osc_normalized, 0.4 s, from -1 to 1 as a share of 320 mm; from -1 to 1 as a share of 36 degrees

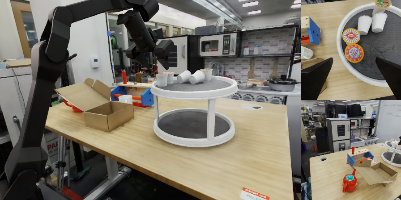R 456 -106 253, 52 -12 -84, -22 -98 0, 86. Camera -94 -424 318, 80 52 -29, 52 -85 -7

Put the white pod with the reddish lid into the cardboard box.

[0.012, -0.007, -0.015, 0.000, 0.000, 0.000, -0.87]
